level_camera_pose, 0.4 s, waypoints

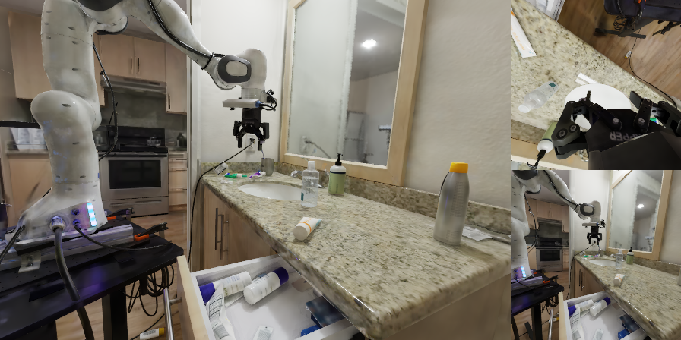R -21 40 848, -3 100 6, -84 -6 55, 88. Camera 229, 1 14 99, 100 -4 0
R495510462497600506416494555088

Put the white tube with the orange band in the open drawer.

R527523425499600503411498546088
